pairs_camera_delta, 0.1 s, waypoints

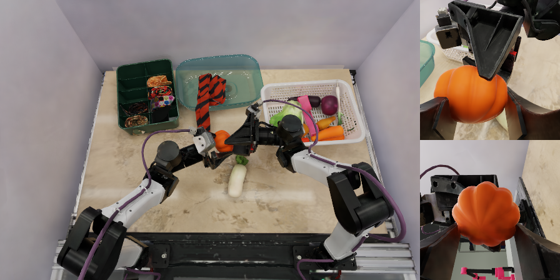R 57 14 767, -100 -6 6, 3 39 92, 70. L 50 15 770, 91 -37 17, 41 84 -37, 53. Camera 921, -2 -38 -92

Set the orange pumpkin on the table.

R: position x=+0 y=+0 z=+1 rotation rx=-0.7 ry=+0.2 rz=+0.4 grip=+16 | L: position x=+0 y=+0 z=-1 rotation rx=+0.5 ry=+0.0 rz=+0.0 grip=-42
